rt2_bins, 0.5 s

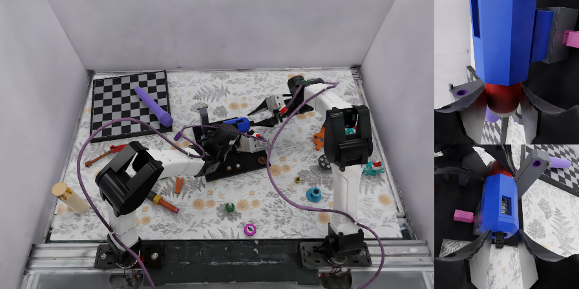R 420 -80 124, -14 96 -22, 88 23 42, 32. L 393 36 96, 83 -22 -51, -55 -17 -82, 40. Camera -181 24 963, 51 2 -86, 0 -100 -2

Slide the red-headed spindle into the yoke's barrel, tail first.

0 128 127 121 128 128 128 168 128 128 128 128 128 128 186
